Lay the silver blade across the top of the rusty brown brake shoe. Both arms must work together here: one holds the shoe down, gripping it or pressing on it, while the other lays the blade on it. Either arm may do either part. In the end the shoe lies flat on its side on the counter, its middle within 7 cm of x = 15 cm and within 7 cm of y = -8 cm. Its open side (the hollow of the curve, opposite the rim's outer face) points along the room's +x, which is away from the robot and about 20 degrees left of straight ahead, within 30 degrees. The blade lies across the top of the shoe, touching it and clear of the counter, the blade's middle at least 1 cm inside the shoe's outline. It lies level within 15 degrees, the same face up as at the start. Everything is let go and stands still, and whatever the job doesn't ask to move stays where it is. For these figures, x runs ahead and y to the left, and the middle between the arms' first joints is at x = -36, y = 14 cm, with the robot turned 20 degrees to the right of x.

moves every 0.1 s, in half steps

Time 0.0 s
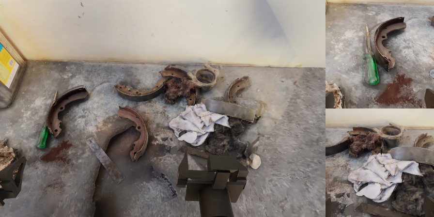C557 R527608290502533595600500497089e517602132 L406616289504540592600499496089e406601131

R486502518496496500460 L511500508496508500460
R475506534491492500460 L525506513491518500460
R462500554488486501460 L532504521487526502474
R462498563488484498481 L536502526487530502495
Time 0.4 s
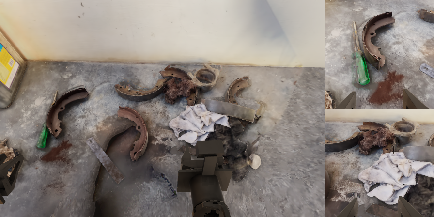C557 R521610296495539592600501505037e519605139 L411616291515546588599499484047e400603135

R472498553490488497500 L527504521490524502500
R470498552489488499500 L524504519489524503500
R465502556485484499500 L530506520486528504500
R468506547488486498500e533512570 L528506515487524502500
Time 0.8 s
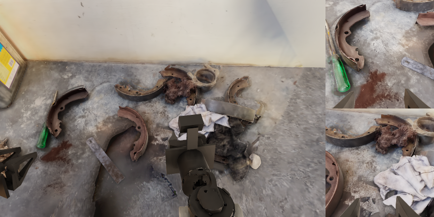C557 R512611305486548586599502516035e524609152 L417617294530553579594498466049e388604144

R475494555491486495500 L519500524490524506500
R470500556485482494500 L527504521486530509500
R476504541486486497500 L519510515490522506500
R483492545493488496500 L511498522492522507500
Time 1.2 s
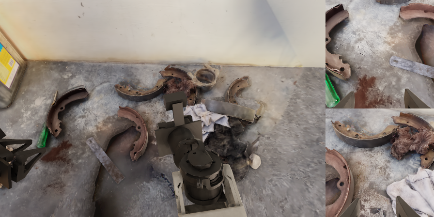C557 R506610314478555580596501526035e531610167 L422617298540560570587499451049e376604157

R479496543489486494500 L522504518487528507500e420484577
R478508538485484494500 L531512514483538511500e402472595
R486496540491488495500 L516500529488536514500
R491494534493488496500 L511500531489534517500
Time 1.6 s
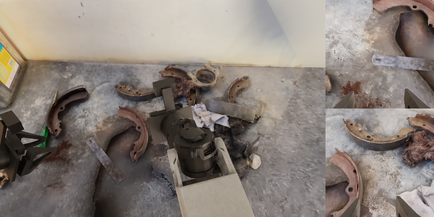C557 R500611319470561573593503536035e540608178 L429619300551569552573497432049e362600172

R495504531490486493500e660444587 L513500527489534517500
R499506536488484489500e655434601 L516502522490536515500e426450608
R496502541486482488500e645424611 L509500525492536516500e433444609
R497500544486480488500e630418617 L506500526492536519500e442440609
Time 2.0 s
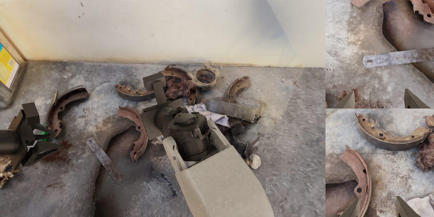C557 R495613322464567565589503545035e559601191 L433620302554577534556497417049e350592190

R502498547487480486500e614414618 L511500526491540520500e453440613
R505498546489482487500e596412613 L512500524493542521500e463438616
R503496545489482487500e579414608 L511500526493544521500e472436616
R502494544489480487500e565416603 L508500527494548524500e478434618
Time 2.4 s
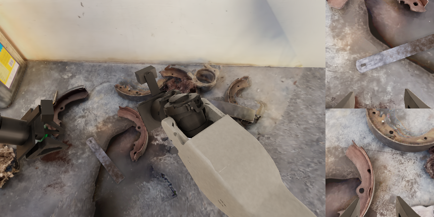C557 R492614325461574555583502555035e573589206 L437621304553583519537498407049e345584205

R502492544490480488500e554416599 L508500527495550527500e487436618
R500492543490478488500e544416596 L508502527497552528500e497436616
R500492543490478488500e536418594 L506502526497554528500e505438614
R498492542491476486500e528418592 L506502526498554529500e511442608
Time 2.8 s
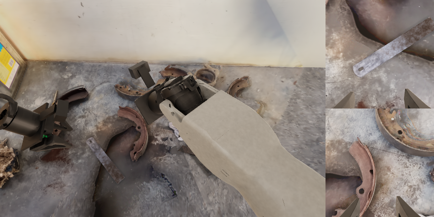C557 R490616328459579545576502565035e579579219 L439623305546588505515498401049e345577219

R496492541491476486500e520418590 L504502527500556530500e518446602
R494492540491474486500e515414592 L505502525502556530500e524452595
R494492540491472486500e510412592 L506500526505554530500e527458585
R494492540491470484500e503408592 L514500521505550525500e530464575
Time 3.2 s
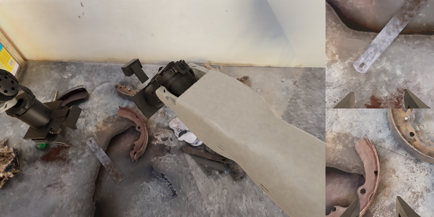C557 R487618330458584534566503575035e581568230 L439625307530595494484498401049e347570231

R494492540492466482500e496406593 L513500518507546522500e529470561
R495494538492464480500e489404594 L511500517508538518500
R493494539492462480500e481404594 L509502514508534515500
R492496536493460478500e473406592 L506506510509536514500
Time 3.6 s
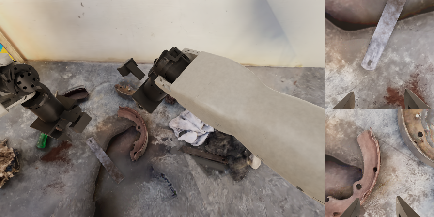C557 R487620332461589522553502585035e581557241 L440625310516598493457501410049e352566241

R487496534493458478500e465410590 L509510505508536515500
R483498532495458479500e458414587 L509510505509536514500
R483498532497458480500e455422580 L507512504509536514500
R483498532499458481500e451434571 L506510506511534513500e507478524
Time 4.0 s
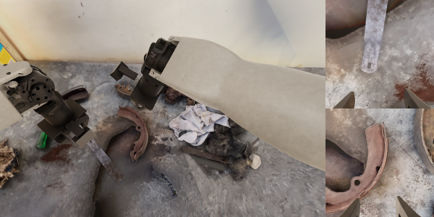C557 R485624333467594509532503595035e576547252 L441629309504600496436500423049e354564244

R481498531500462482500e447450560 L505510507511534513500e506476523
R478492529503480490500 L505512507508520506500
R480492521504494497500 L506512506502506501500
R486500509 L504518502
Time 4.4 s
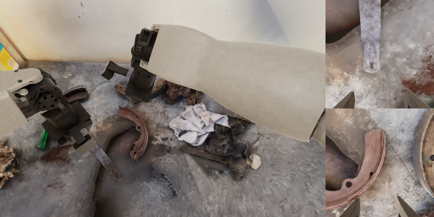C557 R481623337472596505519500598035e569542259 L442631310500600500427500432049e355561247

R492504507 L501520498
R494508506e492516498 L501520498
R493508505e491520495 L502520496
R490512502 L504520497
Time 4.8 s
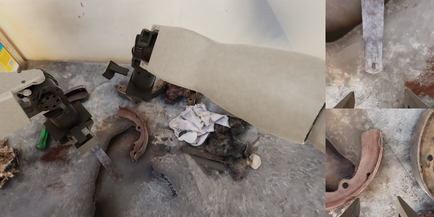C557 R481624338472596506520500598035e569544259 L442633311500600501427501431049e355562247

R493508501 L504514497
R495502504 L502508496e502496505
R497498505 L502506496e500494504
R497498505 L499504497
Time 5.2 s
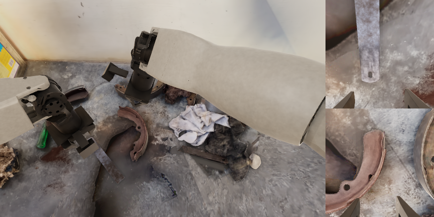C557 R481625337472596505520501598035e568544259 L442636309500600499427499432049e356562247

R497498505
R497498505 L500498504
R496498503
hold
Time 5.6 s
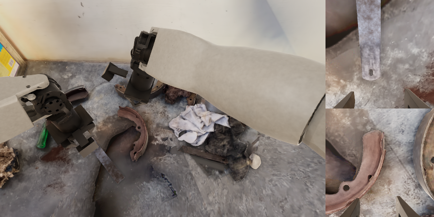C557 R481625338472596505520500598035e568544259 L442636310500600500427499432049e356562247

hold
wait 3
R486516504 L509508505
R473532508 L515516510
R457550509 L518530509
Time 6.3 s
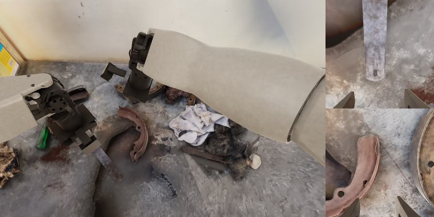C557 R478628340472596506520500598035e564546260 L443637312500600500428500431049e358563248

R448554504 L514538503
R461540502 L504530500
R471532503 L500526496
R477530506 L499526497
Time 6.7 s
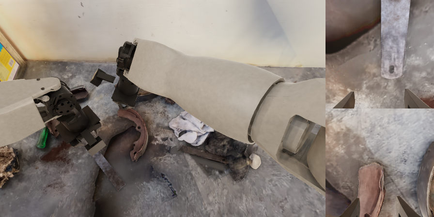C557 R470634341471596505519500598035e556550262 L444642313500600500428500431049e360564248

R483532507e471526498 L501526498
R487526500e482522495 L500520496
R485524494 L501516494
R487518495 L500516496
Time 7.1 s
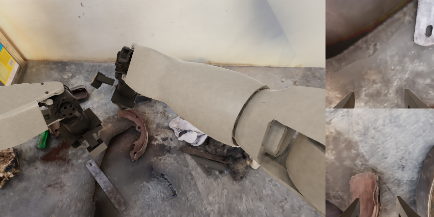C557 R468638342472596506520499598035e552554262 L444645313500600500428500431049e361566248

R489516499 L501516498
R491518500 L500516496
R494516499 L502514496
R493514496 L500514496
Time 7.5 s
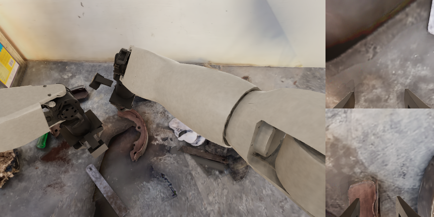C557 R466640343472596506520500598035e550555262 L445647313500600500428500431049e362566248

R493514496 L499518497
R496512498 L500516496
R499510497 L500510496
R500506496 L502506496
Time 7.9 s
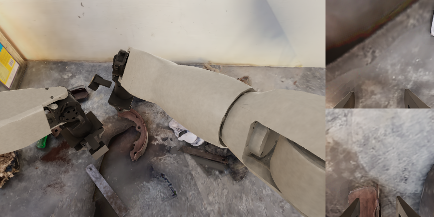C557 R465641343472596506520500598035e548555262 L444649313500600500428500431049e362567248

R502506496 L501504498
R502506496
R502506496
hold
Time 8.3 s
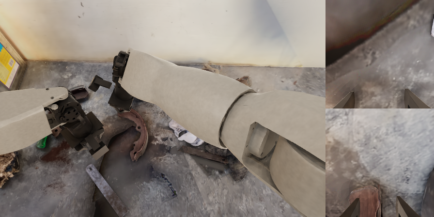C557 R465642342472596505520500598035e549555262 L445649313500600500427500431049e362567247

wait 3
L500488500
L500478500
L501468489
L505462478
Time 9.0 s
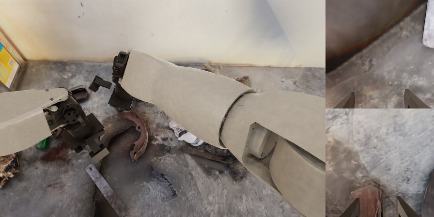C557 R465642342472596505520500598035e549555262 L446647310500600499426499433049e361567247

L504468463
L505474453
L507484445
L508492443
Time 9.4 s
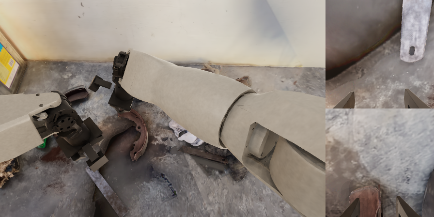C557 R465642342472596505520500598035e549555262 L448641302501600501427501432049e357566245

L505504439
L504508441
L501506460
L501510473
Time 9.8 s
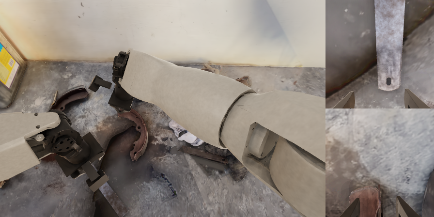C557 R465642342472596505520500598035e549555262 L450643292500600500426500432049e355567242

L500514479
L500514482
L499514488
L497516496
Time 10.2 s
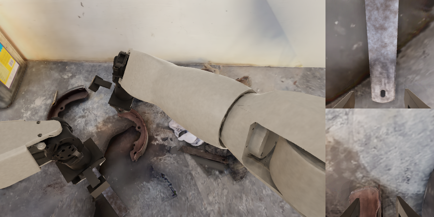C557 R465642342472596505520500598035e549555262 L450645289500600500426500432049e355569241

L497516501
L499512502
L497512501e503512490
L500512500e505512491
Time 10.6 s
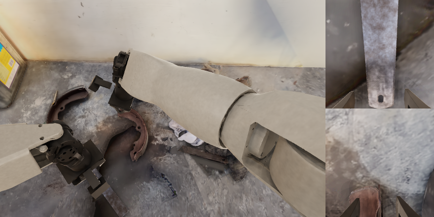C557 R465642342472596505520500598035e549555262 L449648290500600500427500432049e355570240

L503514495
L501506498
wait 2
L503498504
L502498505
hold
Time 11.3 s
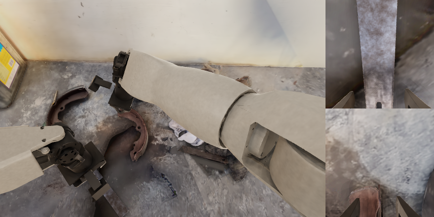C557 R465642342472596505520500598035e549555262 L449649289500600500427499432049e356571239

R500500500500500500464 L501500503501498498460
R500500500500500500464 L502500501501498498460
R500498500500500500479 L500500500502498501464
R501500498500500500495 L496500498499500502474
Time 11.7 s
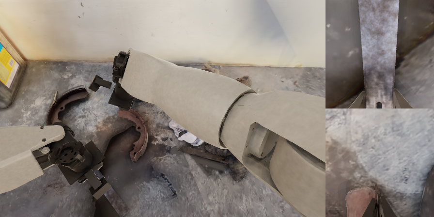C557 R466642343472596506520499598006e549555262 L450649290501600501427501431027e356571239

R498500499500500500495 L497498501500500500474
R498500499500500500495 L498498499500500500474
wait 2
L500492500
L500482500
R505496498500506500495 L500464500
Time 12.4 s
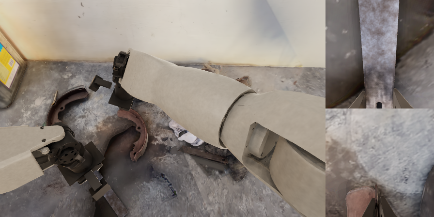C557 R466642343472596506520499598006e549556262 L450648288500600499427499432027e356571239

R508492498500514500495 L501450498
R512496490499524502495 L500436504503494499490
R521496491499530502495 L500430509503488499490
R524500488499532502495 L500450504500486500490
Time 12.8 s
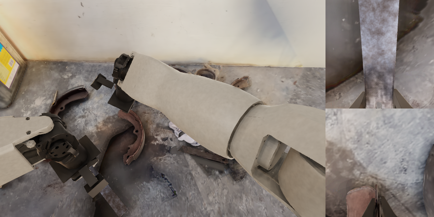C557 R468642342473596512536499593006e552559258 L450637289500600500430500428027e354568241

R524502488498532499495 L499470502500486500490
R519502485497528501495 L498482499500486500490
R512502486497524501495 L499482497498486499490
R508500489499520502495e523474508 L498484499498486499490
